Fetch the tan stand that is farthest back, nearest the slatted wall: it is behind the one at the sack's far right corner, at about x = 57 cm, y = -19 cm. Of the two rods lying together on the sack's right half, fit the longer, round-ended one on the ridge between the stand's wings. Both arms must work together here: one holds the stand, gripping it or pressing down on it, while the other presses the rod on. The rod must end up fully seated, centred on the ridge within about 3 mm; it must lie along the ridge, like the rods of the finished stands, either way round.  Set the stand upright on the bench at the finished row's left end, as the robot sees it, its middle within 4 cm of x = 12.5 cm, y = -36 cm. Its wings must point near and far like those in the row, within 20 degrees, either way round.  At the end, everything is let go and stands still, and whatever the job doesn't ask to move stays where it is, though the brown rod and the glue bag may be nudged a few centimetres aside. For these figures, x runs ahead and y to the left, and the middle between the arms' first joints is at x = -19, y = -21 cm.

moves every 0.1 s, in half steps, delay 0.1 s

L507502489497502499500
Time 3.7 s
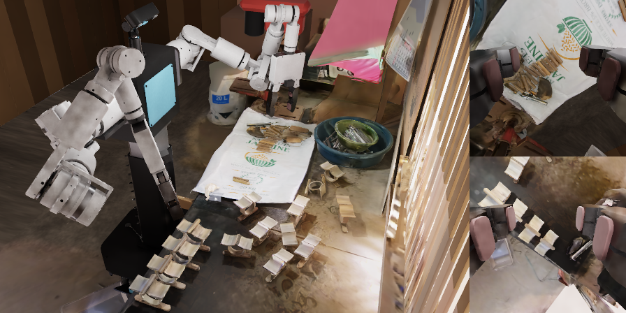C534 R457699481528595491528482406101e399641431 L553728679494600501413495452102e535686714

L513504472493504498500
L526510448488506496500e501488527
L538516427483510495500e501490527
L552520414478514493500
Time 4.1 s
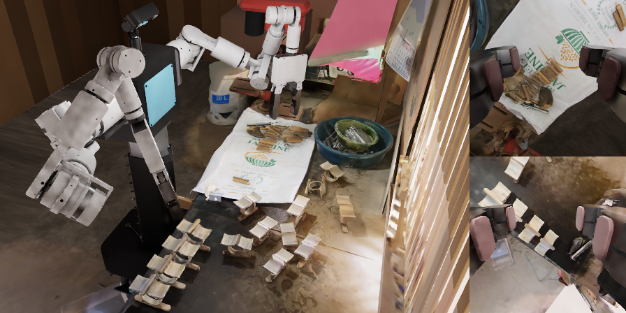C534 R457699481528595490528482406101e399641431 L558730670496600494410493456102e534686716

L559524396474514492500
L559526392474514492500
L559524392474516492500
L561524389474516492500
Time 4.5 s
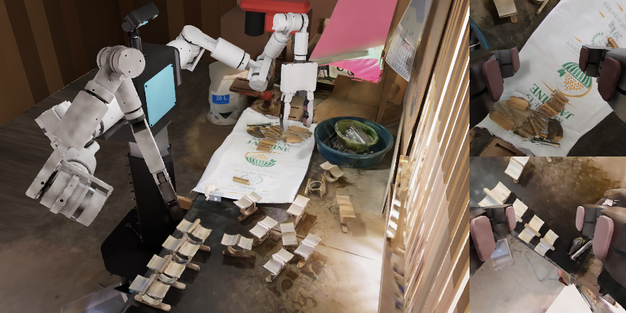C534 R457699481528595490528482406101e399641431 L570734651500597477406492467102e534688716

L561524391474514492500
L559524392474514492500
L559524390474516492500
L559528392476516492500
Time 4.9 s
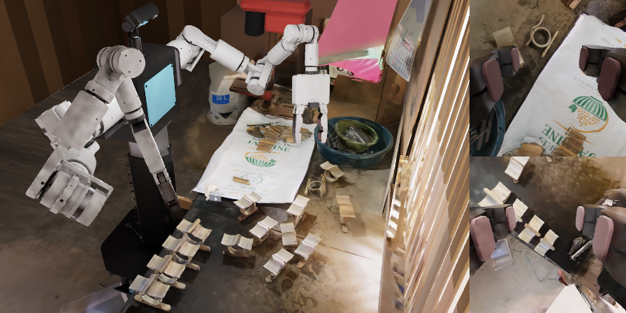C534 R457699481528595490528482406101e399641431 L583740629502591459402493480102e533692712

L558532393476514492500
L556540395476512493500
L555546398479512495500
L550550406482510496500
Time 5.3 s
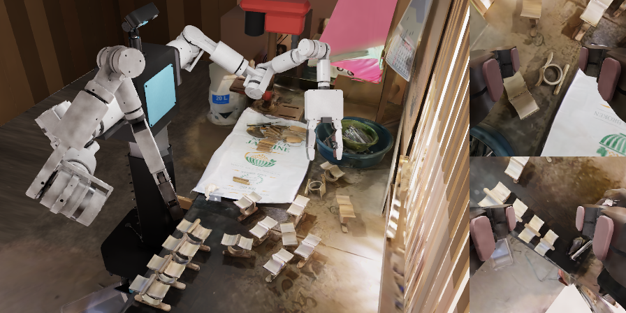C534 R457699481528595490528482406101e399641431 L596750605501582442400497493102e532694705

L544548414484508497500
L537538430489506498500
L528530441490504497500
L518518460493504498500
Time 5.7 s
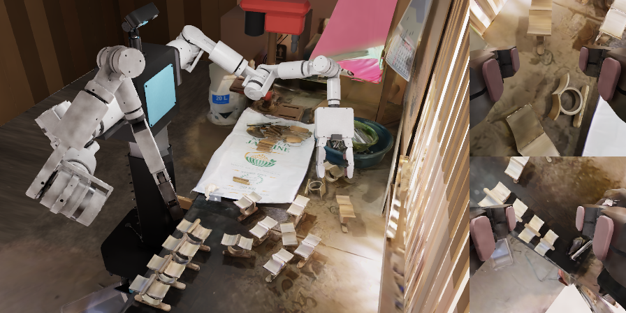C534 R457699481528595490528482406101e399641431 L604758592500577436400499498102e532691697

L510512475
L507502485
L503498490e496506495
L502496493e497510497
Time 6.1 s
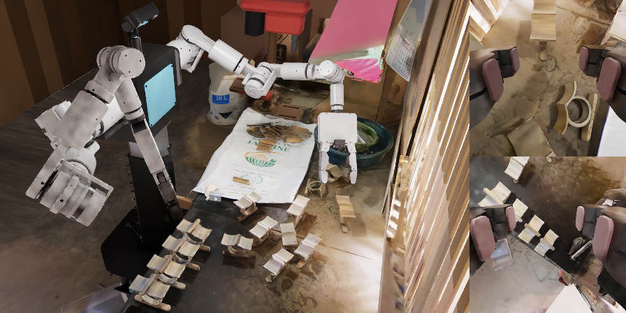C534 R457699481528595490528482406101e399641431 L606761588499575434400498499102e533687693

L500498494e496510501
L501498496e497510503
L501498496
L501498496
hold
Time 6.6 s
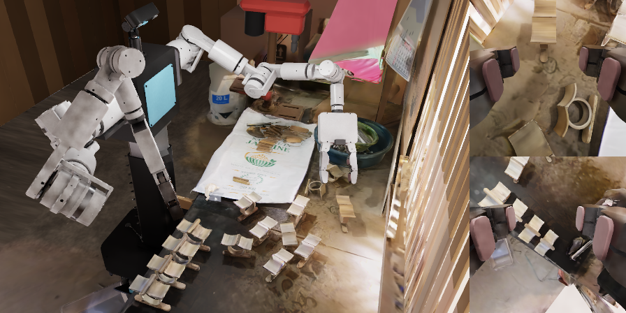C534 R457699481528595490528482406101e399641431 L606760587500575434400499499102e533688692

Le498508505
Le498510505
L502508493499498498500e498510501
L503512484e496512495
L504522475500498500500
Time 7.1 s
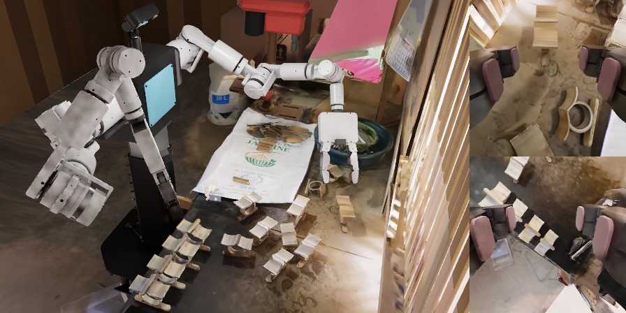C534 R457699481528595490528482406101e399641431 L607759586501574433400500498102e532688692

L508526468498496501500
L505528460498494501500
L506528462
L504528463500496500500
